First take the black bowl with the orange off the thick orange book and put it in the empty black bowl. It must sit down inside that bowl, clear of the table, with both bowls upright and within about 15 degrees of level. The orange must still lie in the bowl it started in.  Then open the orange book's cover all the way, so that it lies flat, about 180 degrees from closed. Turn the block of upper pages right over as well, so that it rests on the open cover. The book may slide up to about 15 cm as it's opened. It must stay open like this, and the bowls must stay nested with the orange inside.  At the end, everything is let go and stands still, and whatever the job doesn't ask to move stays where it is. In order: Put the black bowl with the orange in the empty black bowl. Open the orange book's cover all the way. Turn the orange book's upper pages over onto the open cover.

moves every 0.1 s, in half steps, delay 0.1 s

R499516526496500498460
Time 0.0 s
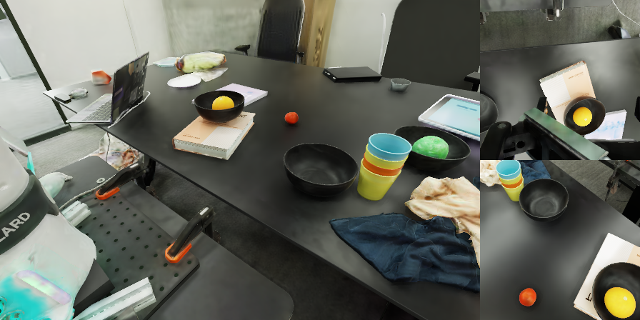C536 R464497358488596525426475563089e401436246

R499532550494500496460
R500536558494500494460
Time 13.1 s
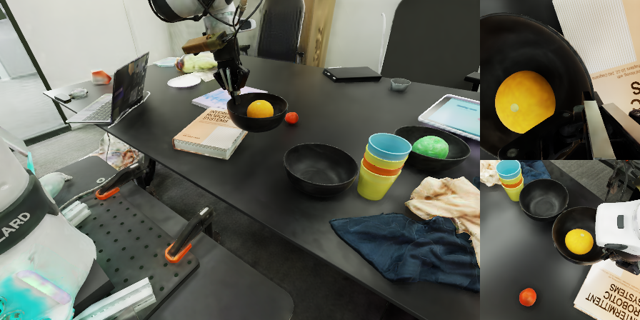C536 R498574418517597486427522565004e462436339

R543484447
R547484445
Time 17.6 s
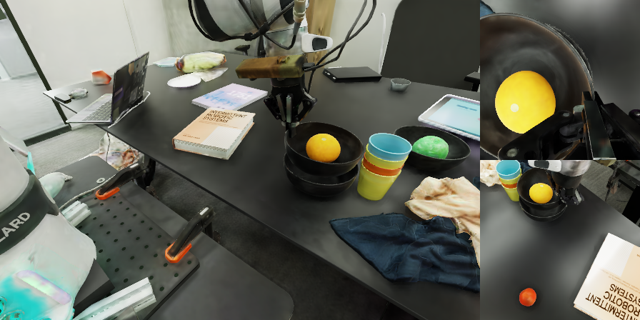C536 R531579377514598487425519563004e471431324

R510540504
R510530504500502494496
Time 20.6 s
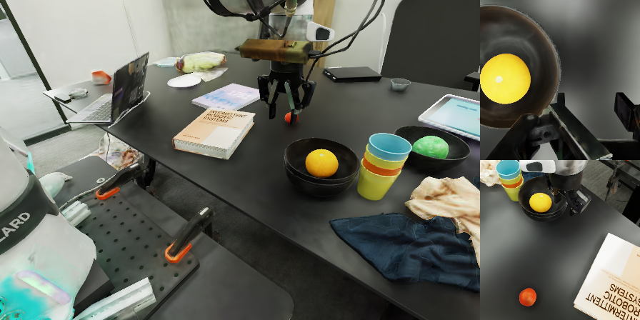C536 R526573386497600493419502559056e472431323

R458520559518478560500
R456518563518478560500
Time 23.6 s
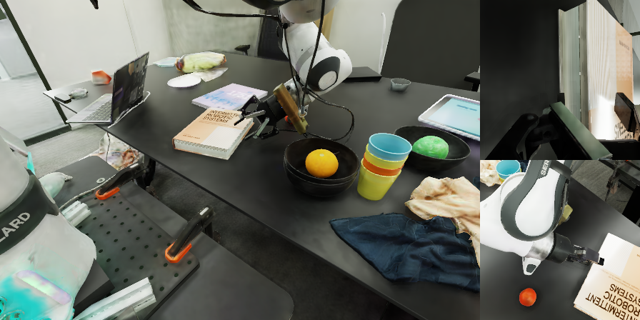C536 R498597416418557497444420523056e500489338

R488486514508502506500
R490490508506500504500
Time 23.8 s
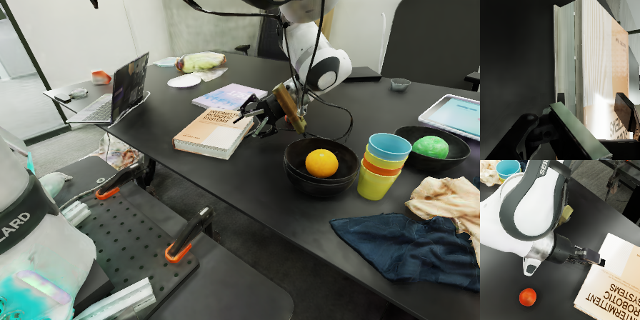C536 R497596417417556498445419522056e500489338

R494494502
R496498498
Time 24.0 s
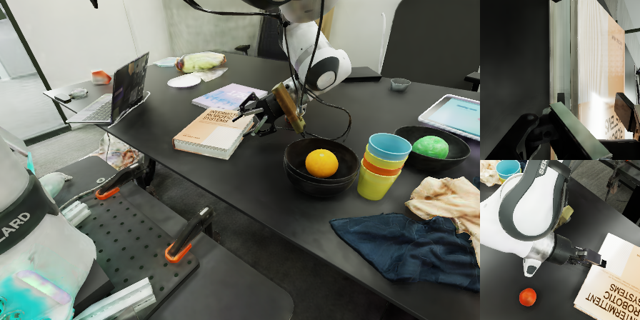C536 R497595418416555499446418521056e500489338

hold
hold
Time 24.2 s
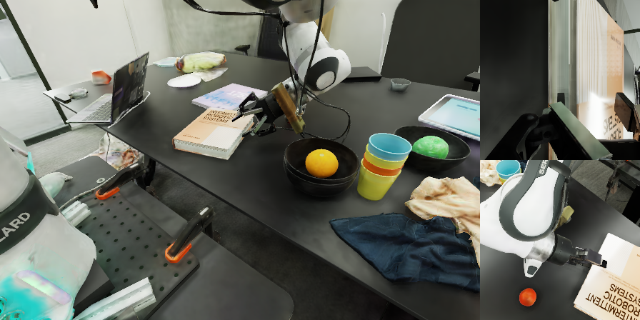C536 R496595418416555499446418520056e500489338

hold
R504498498
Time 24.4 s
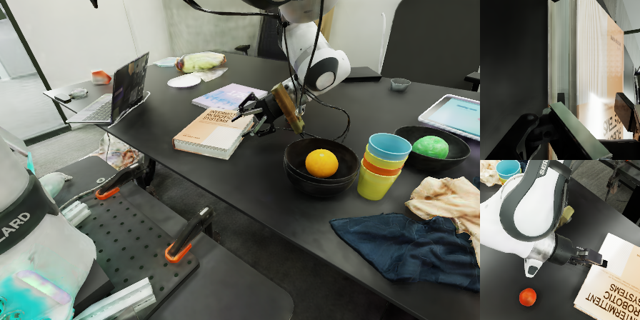C536 R496595418416555499446418520056e500489338

R504498498
R502498498
hold
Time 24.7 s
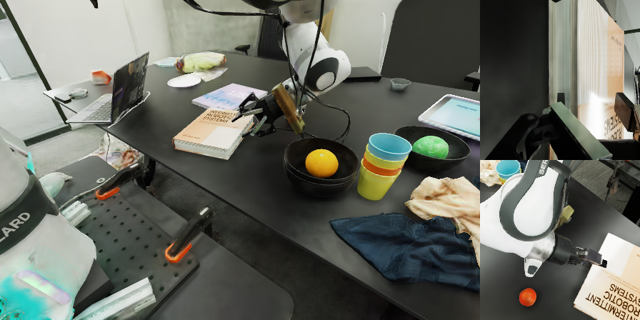C536 R496595418416555499446418520056e500489338

hold
hold
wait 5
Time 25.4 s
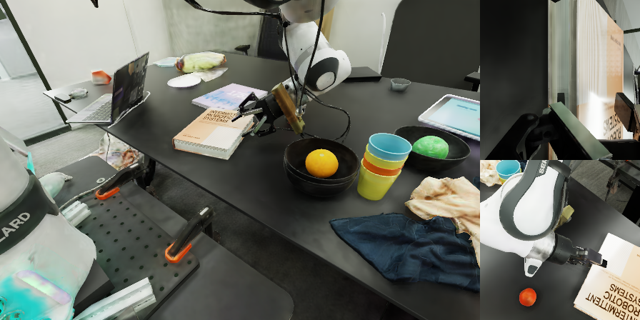C536 R496595418416555499446418520056e500488338

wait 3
R500502500500500500460
R498504500500498500460
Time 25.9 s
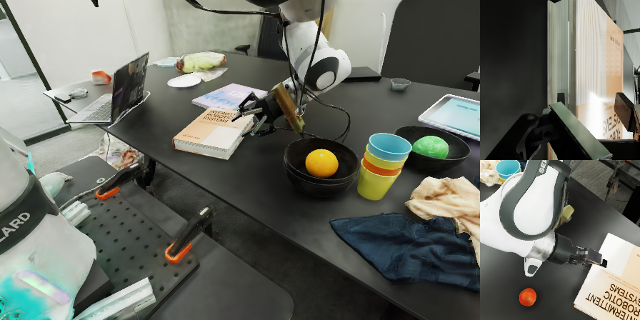C536 R496595418416555499446418520054e500488338

R498504500500498500460
R498504500500498500460
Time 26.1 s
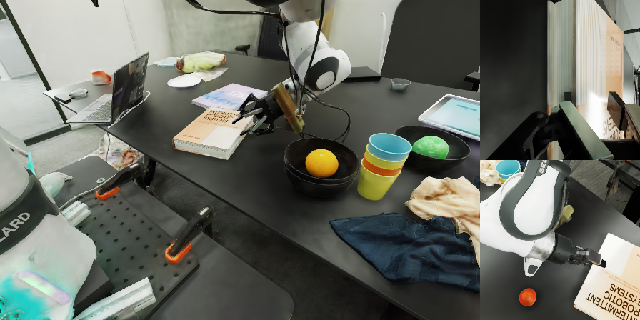C536 R496595418416555499446418520037e500488338

R500504500500498500468
R494500502500498502478
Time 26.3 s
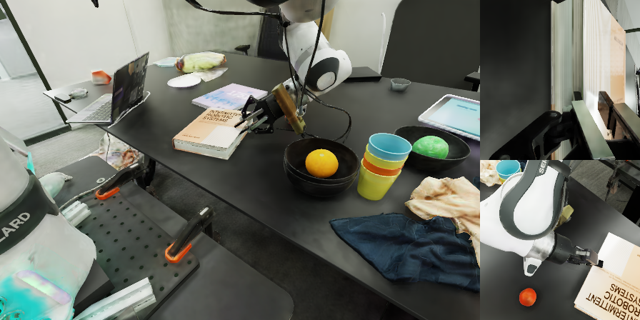C536 R497595417417555500446418520019e500488337

R492488504498498502486
R490478504498498502486
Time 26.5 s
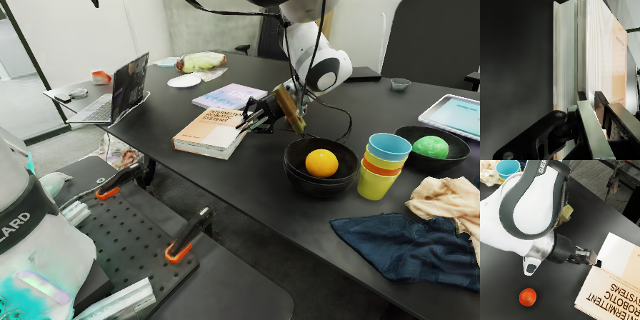C536 R497595417417555500446418520015e500488337

R490464504498498502486
R488450504
R484434504496498494490
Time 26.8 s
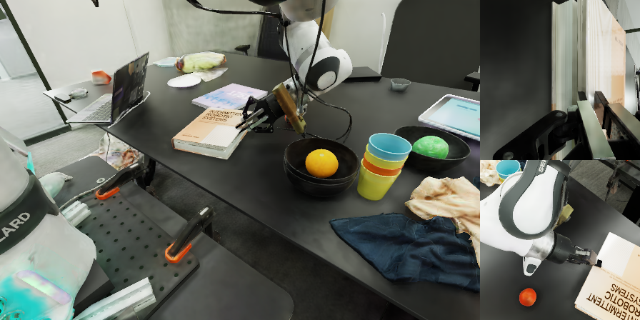C536 R497594417417555500446418520014e500487337

R482422504492500486490
R474412507487502476490
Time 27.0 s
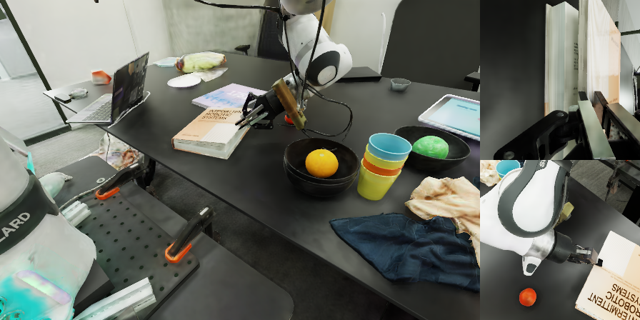C536 R497591418417556499445419519012e500484337

R468408509485502470489
R460406509483502462489
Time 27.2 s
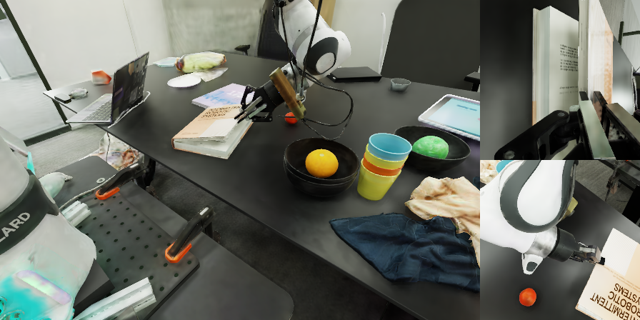C536 R496586419420560498441422521011e498478337

R454402509481502458489
R446404509481502456490
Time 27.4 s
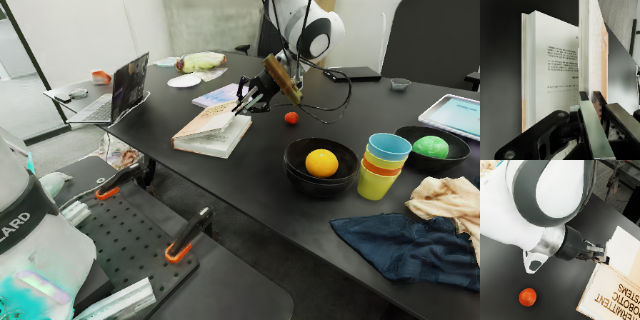C536 R494580420425566496435428523011e495469337

R442406510481502456490
R438414510481502456490
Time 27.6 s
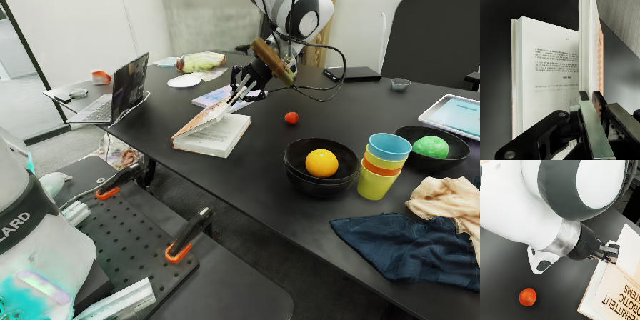C536 R490574421432573493428436525011e490460337

R436420510483502456490
R436430512483502456490
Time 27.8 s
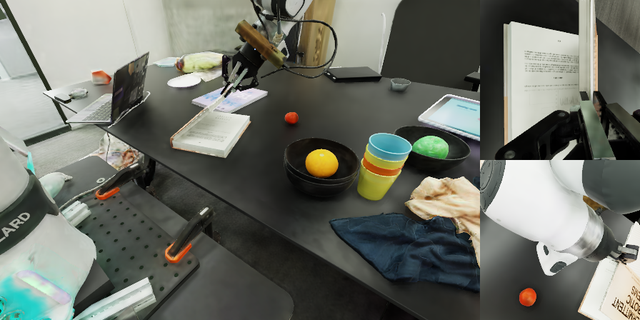C536 R486568423440579490422444528010e485452338

R436436512485504458490
R446452509487504466490
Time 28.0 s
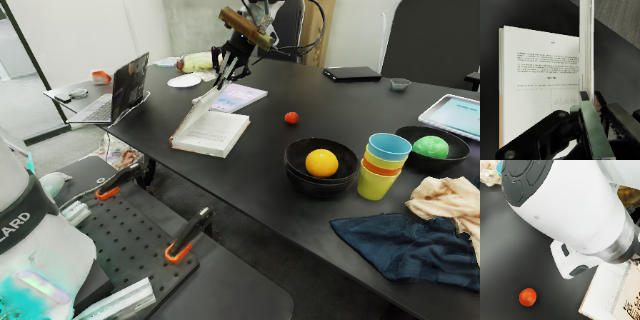C536 R481563425448585486416454529010e479446338

R460464505489504472490
R474476503491504480490
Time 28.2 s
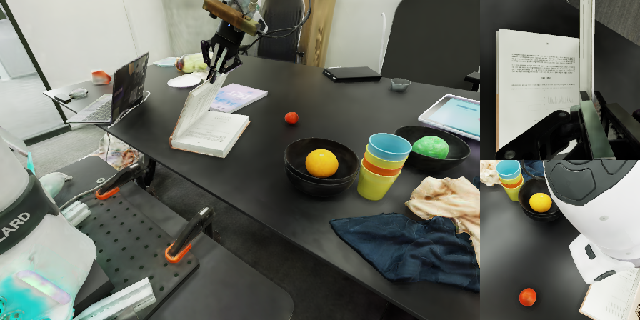C536 R477559426455588484413461530010e474442338

R484484500494504484491
R492486498494504488491
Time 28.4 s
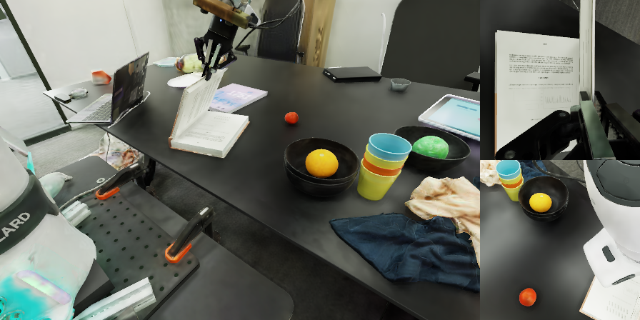C536 R474558427459590483411466531010e471440338

R492486500494504488491
R490486500494504486491
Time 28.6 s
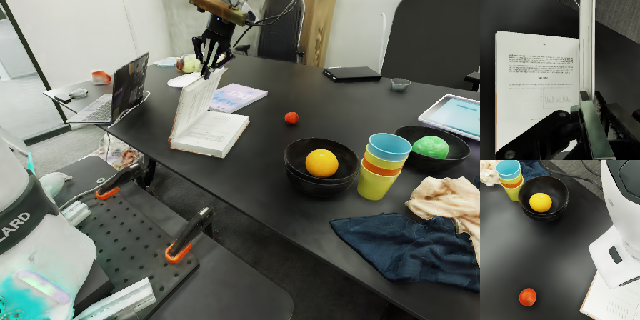C536 R473557427461590482411467531010e470440339

R486484502494504486491
R488486500494504488491
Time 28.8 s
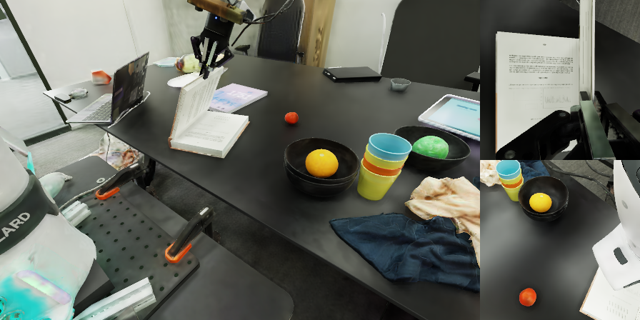C536 R472557427463591482410469531010e469439339

R492488500496504490491
R498490498496504494491
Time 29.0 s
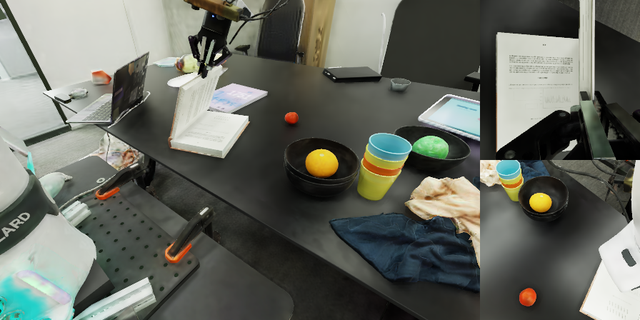C536 R472556427464591481410471532010e468439339

R500492498498504494491
R502492498498504496491
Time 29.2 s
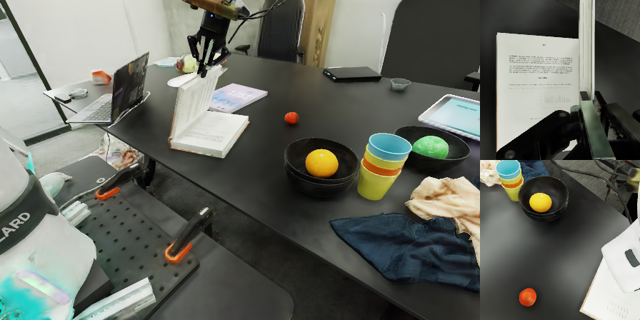C536 R471556427465592481409472532010e468439339

R502492498498504496491
R502492498498504496491
R502492498
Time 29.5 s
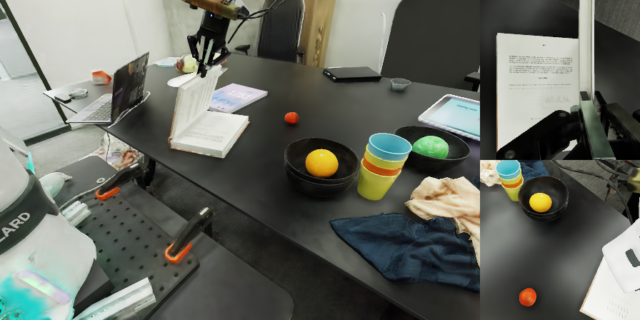C536 R471556427465592480409473532010e467439339

R502492498
R504494498
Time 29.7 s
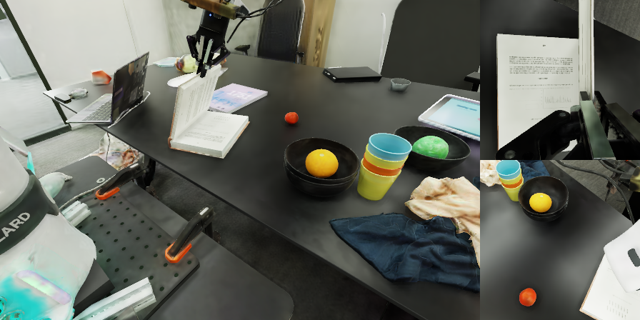C536 R471556427466592480410474533010e467438339

R504494500
R506494500
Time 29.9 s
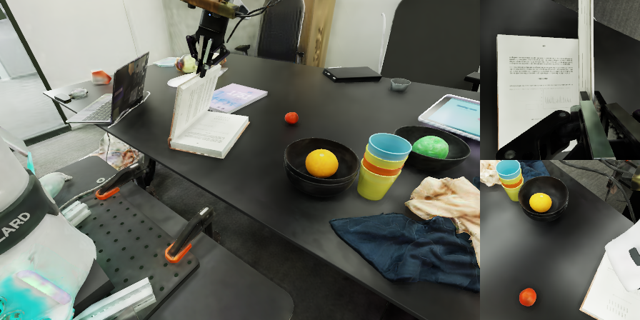C536 R471556427466592480410474534010e467438339

R506494502
R506496502
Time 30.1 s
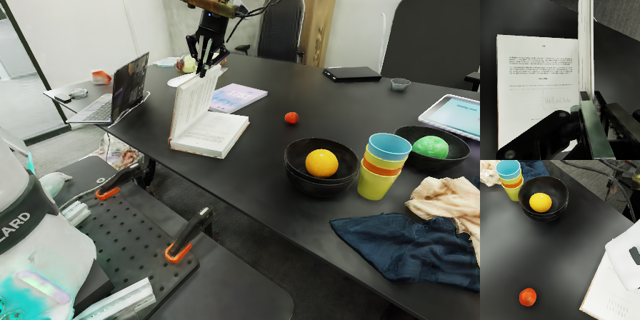C536 R471556427466592480410474534010e466438339

R504496502
R504496504
R504496504
R504496504
R502496504
R502496504
R500496504
R500496504
R498500504500498500535
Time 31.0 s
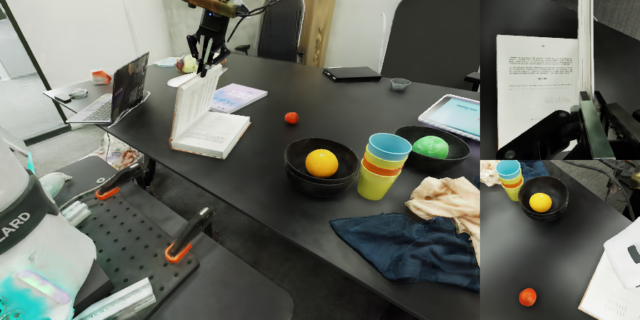C536 R471556427466592480410475534010e466438339

R494502502500498500535
R494504502500498500534
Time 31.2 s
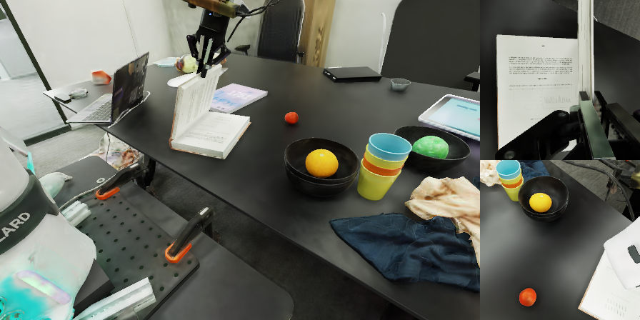C536 R471555427467592480410475534016e466438339

R490514498500498502524
R482534496498498504515
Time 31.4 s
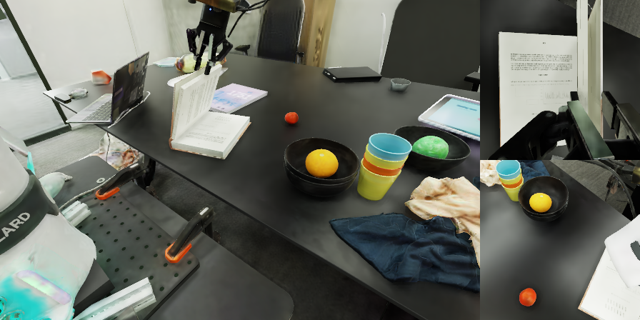C536 R472553428468593482409475534034e466437338

R476550499496496504506
R462558503496496504500
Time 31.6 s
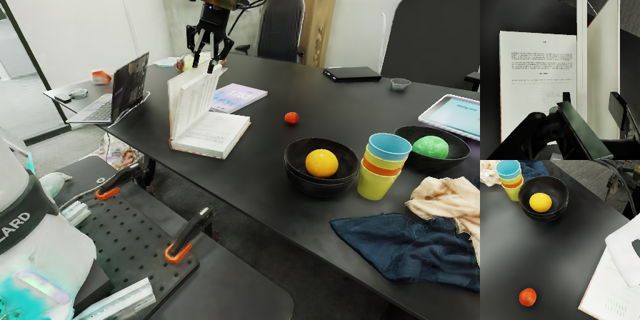C536 R472552428468593482409476534045e465436338

R448562511496496504500
R430556520
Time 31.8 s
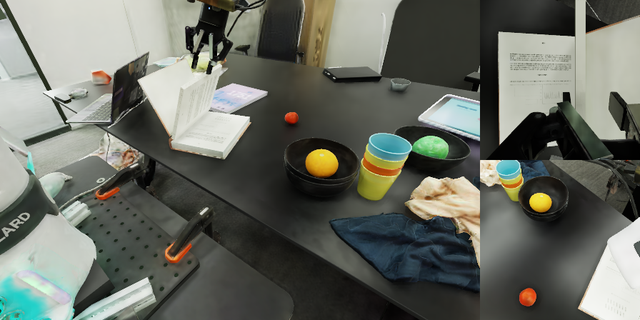C536 R471553428468593481409475533045e465437338

R421546528496500500500
R411536534
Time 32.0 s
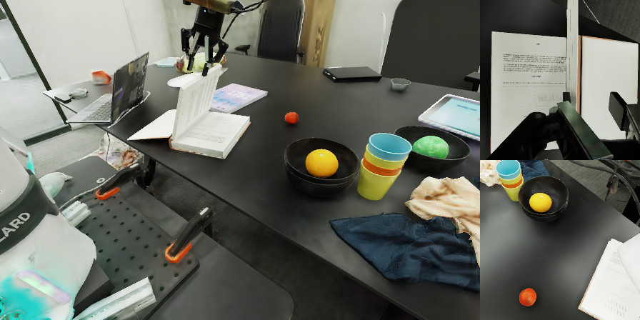C536 R467554428468593480408475532045e464437339

R403528539496502496500
R395528541
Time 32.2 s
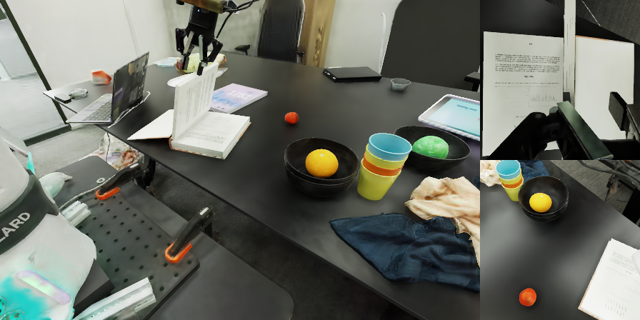C536 R463554430469593479408476532045e463437340

R391532543496502496500
R391540541
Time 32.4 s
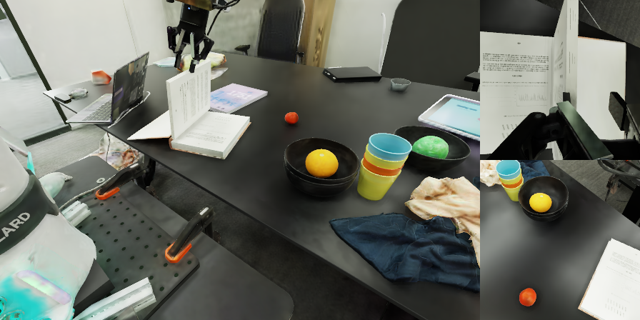C536 R457552433470593479408478532045e460437341

R397546541498504500500
R401556541500504506500
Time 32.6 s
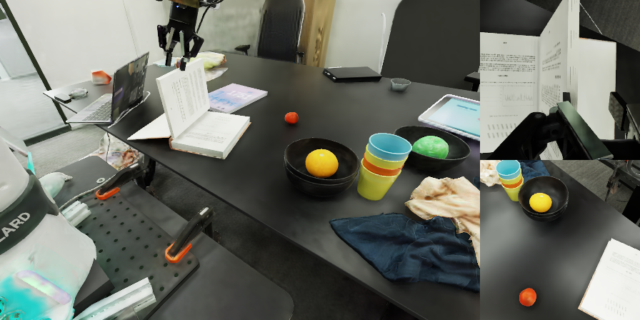C536 R450552435471593479408479532045e458437343

R403564541500504510500
R405574540500504512500
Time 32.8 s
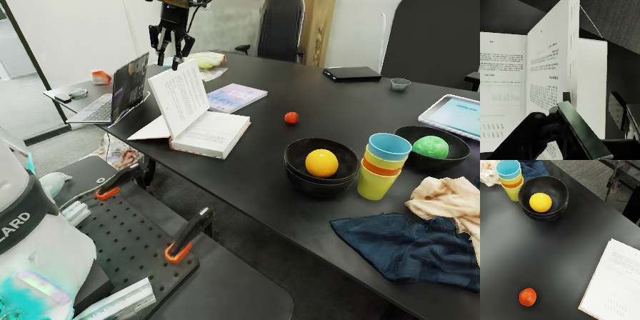C536 R443552437472594480407479531045e456437344

R405582540500504514500
R407592540500504516500
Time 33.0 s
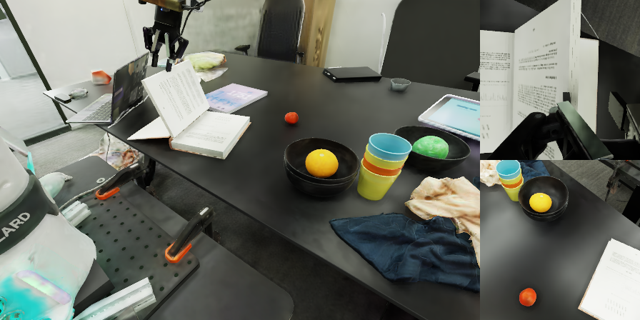C536 R438554439471594480407477530045e456439346

R409598538498506516500
R415604536498506516500
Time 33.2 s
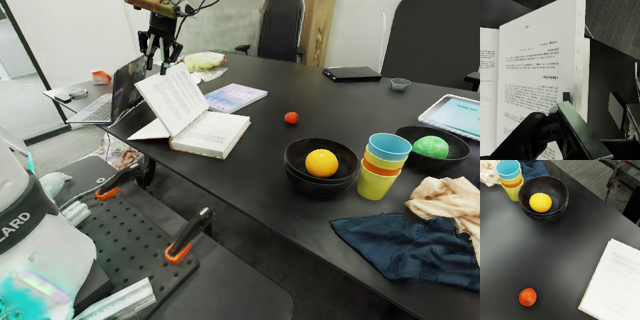C536 R433557441469593481408475530045e455441348

R419608536500506516500
R425612534500506516500
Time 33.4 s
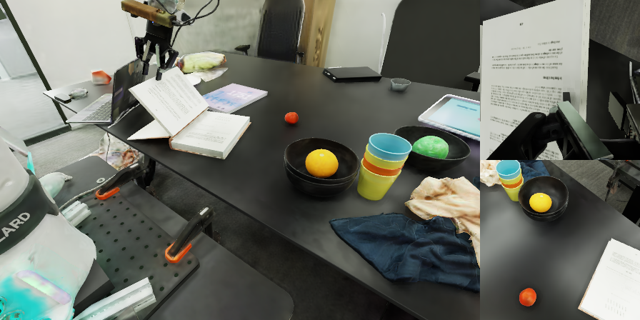C536 R428562443466592481409473530045e455444351

R429614532500506516500
R445586523498506512500
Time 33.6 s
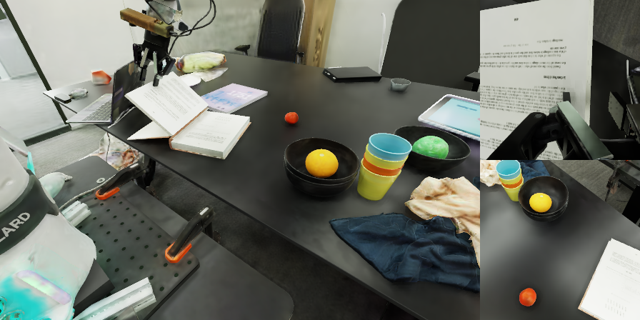C536 R424567444464592482409470530045e455447353

R460558519498504510500
R480512511498504508500
